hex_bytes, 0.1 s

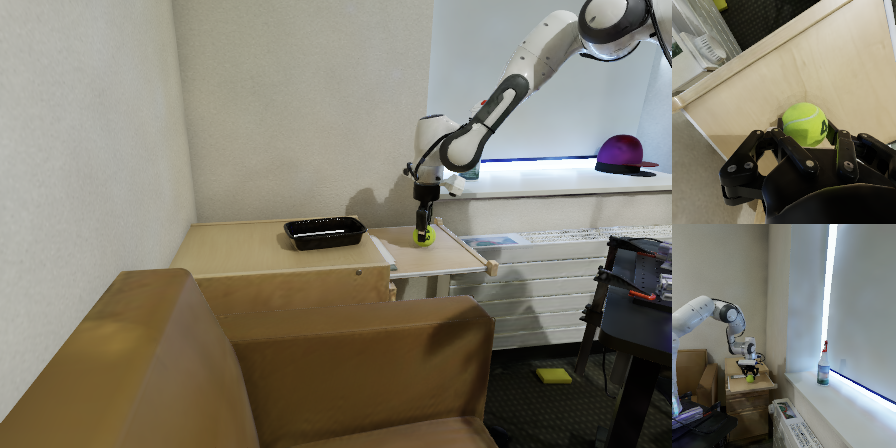R 261 430 1122, 2 100 0, -37 1 -93, 65. Camera 424, 0 33 94, 100 0 0

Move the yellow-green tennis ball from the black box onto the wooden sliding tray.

7FE7FE807800800800B73
